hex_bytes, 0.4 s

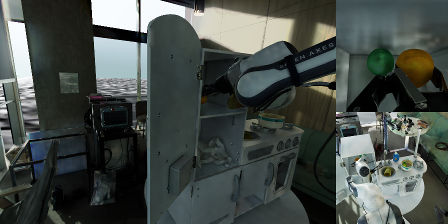R 142 84 694, -53 45 72, -80 -1 -59, 51. Camera 743, 1 22 98, 100 -3 0

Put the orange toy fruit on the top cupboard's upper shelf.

78685C9687A97EA7DBDF9
